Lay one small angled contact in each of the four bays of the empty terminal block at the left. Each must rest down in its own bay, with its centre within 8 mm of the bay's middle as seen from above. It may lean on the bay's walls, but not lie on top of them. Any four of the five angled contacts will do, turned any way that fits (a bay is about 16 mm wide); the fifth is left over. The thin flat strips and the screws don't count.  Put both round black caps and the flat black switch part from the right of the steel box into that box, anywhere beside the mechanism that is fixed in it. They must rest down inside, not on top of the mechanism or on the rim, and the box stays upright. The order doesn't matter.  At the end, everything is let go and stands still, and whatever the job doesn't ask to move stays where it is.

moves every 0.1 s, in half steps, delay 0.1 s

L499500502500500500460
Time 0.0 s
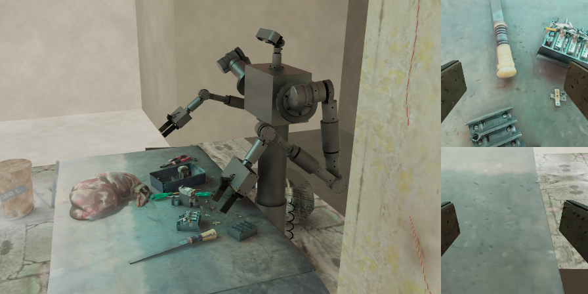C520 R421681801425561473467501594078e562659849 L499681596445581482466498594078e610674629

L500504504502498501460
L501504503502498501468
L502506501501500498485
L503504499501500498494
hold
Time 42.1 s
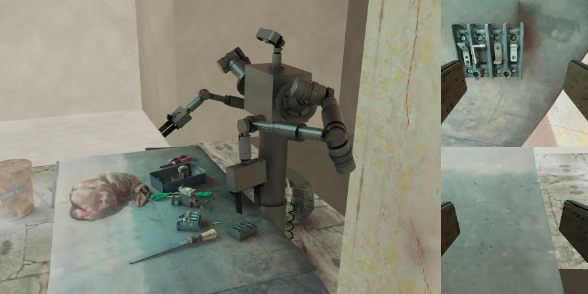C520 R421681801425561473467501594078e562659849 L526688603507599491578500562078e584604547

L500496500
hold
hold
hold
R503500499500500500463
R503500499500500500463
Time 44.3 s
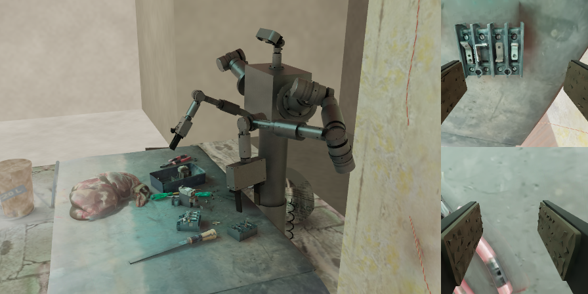C520 R437698787455586477481516597042e548670838 L526687603507599491578500562078e584604547

R559514468506516466500e449526453
R559506473507516469500e451520454
R560498475509516469500e454518453
R560492482510516472500e455514454
R555486484511516476500e460510458
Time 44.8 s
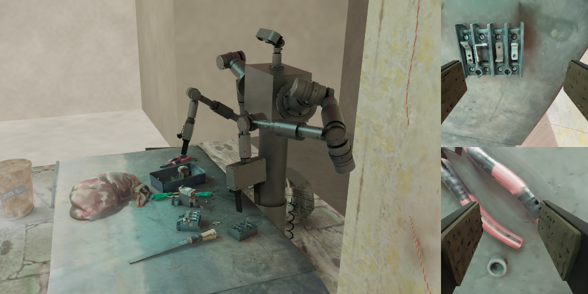C520 R453701780481598488501512599042e535676826 L526687603507599491578500562078e584604547

R552482487510514478500e464508459
R545482489509512482500e468506465
R535484492509512486500e474504471
R526486495508508490500e481502478
R514490497504504495500e490500488
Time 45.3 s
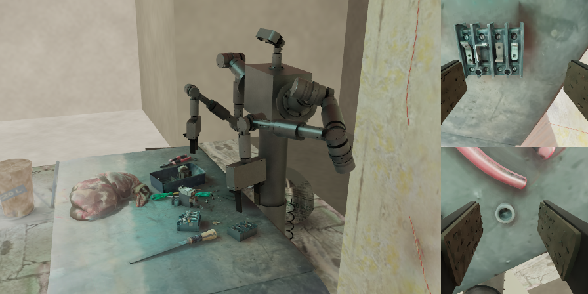C520 R466697778498600499515501599042e527678817 L526687603507599491578500562078e584604547

R504496500e498500495
hold
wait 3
R501506496
R501512496
R503516497
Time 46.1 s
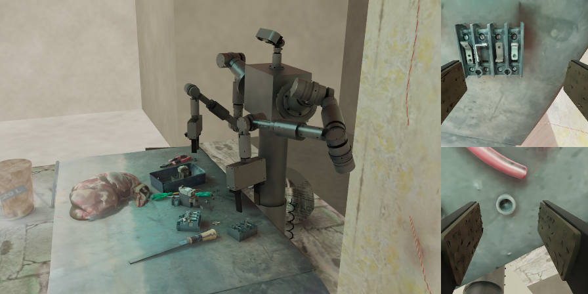C520 R467697777500600500516500599042e526678816 L526687603507599491578500562078e584604547

R503520497
R503524497
R501528496e507500522
R501528498e504500525
R502528501
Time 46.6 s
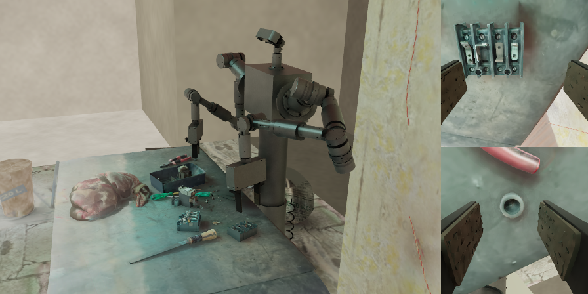C520 R468703775500600500516500599042e530677818 L526687603507599491578500562078e584604547

R502518501
R502512501
R500514500
R500512500
R500510500
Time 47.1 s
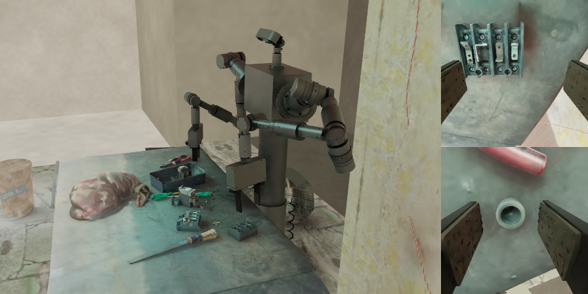C520 R468708776500600500516500599042e532677821 L526687603507599491578500562078e584604547

R500508500
R500506500e494502511
R500502500500500500495e492502510
R499500502500500500495
R500500500500500500492
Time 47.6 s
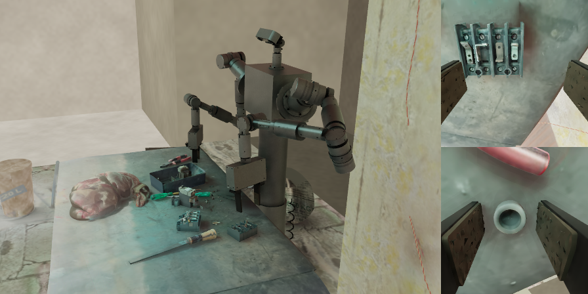C520 R468709776500600500516500599039e532677822 L526687603507599491578500562078e584604547

R500500500500500500492
R500500500500500500492
R500500500500500500492
R500500500500500500492
R500500500500500500492
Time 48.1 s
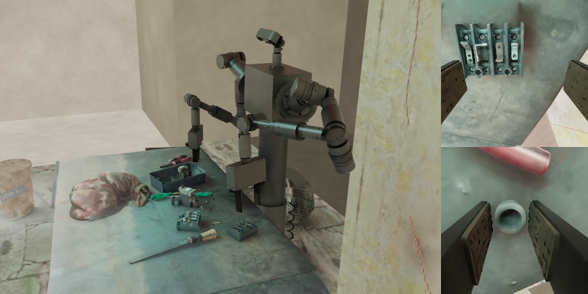C520 R468709776500600500516500599026e532677822 L526687603507599491578500562078e584604547

R500500500500500500492
R500500500500500500492
R500500500500500500492
R500500500500500500495
R500500500500500500506
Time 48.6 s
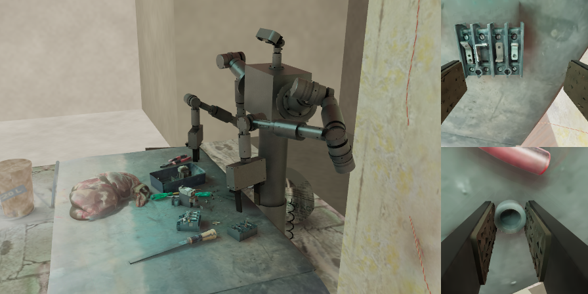C520 R468709776500600500516500599021e532677822 L526687603507599491578500562078e584604547

R500496500
R500492500
R500488500
R500482500
R501480498
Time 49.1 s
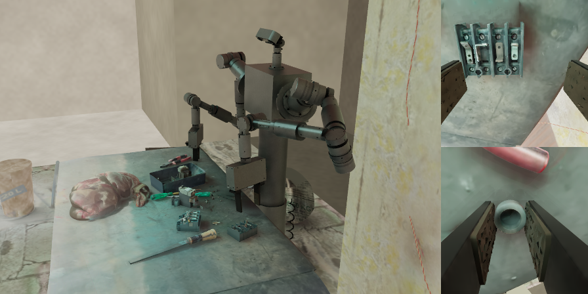C520 R468708776500600500516500599022e531677822 L526687603507599491578500562078e584604547

R500478500
R500476500
R499476497
R498478499
R498478499
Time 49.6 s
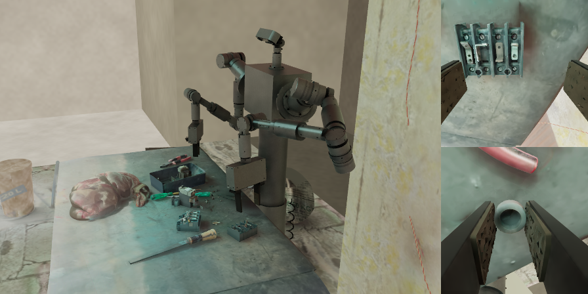C520 R468702776500600500516500599022e528678820 L526687603507599491578500562078e584604547

R500476500
R500478500
R498488499
hold
hold
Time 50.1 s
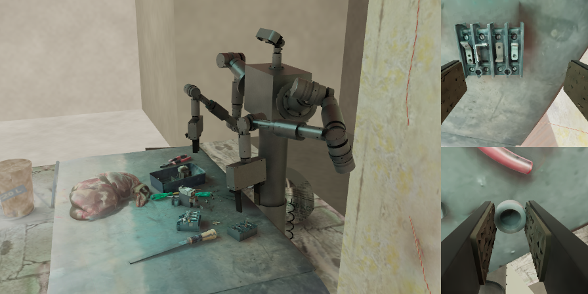C520 R468697776500600500517500599022e524678817 L526687603507599491578500562078e584604547

hold
R499500487498496499500e493500495
R496498454494486498500e472502483
R493494410491474497500e448502468
R494488374490464498500e426500451
R499482354489456500500e413494440
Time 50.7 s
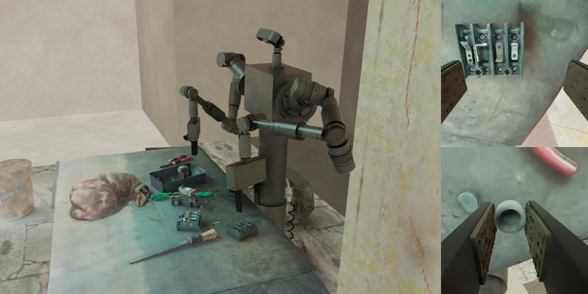C520 R467696762502600496503504600022e516678812 L526687603507599491578500562078e584604547

R505476344492452499500e402484430
R514470347497450501500e398472419
R518466360500452504500e403462417
R519466379504456506500e412454420
R518470400506462507500e423450426
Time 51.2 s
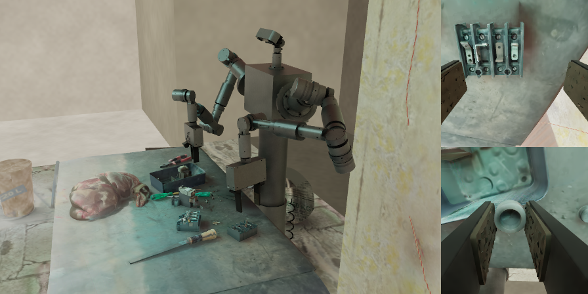C520 R471690724505600494460507591022e492672794 L526687603507599491578500562078e584604547

R514474422508470507500e438452436
R507478447506480507500e456460452
R502488471505488504500e476476474
R500494487e492490488
hold
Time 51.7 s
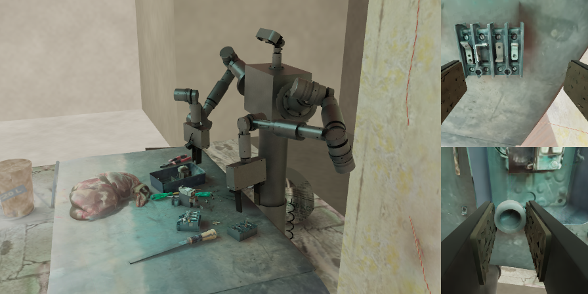C520 R473685709501600500442500581022e480663781 L526687603507599491578500562078e584604547

hold
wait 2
R500510500
R500520500
R500524500
R499524502500502500500
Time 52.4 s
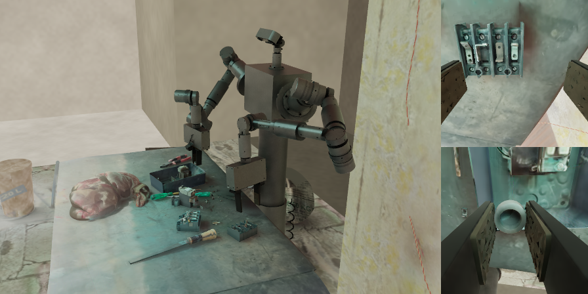C520 R474687708501600500442500581022e480663782 L526687603507599491578500562078e584604547

R499524502
R500526500
R500524500
R500524500
R500524500
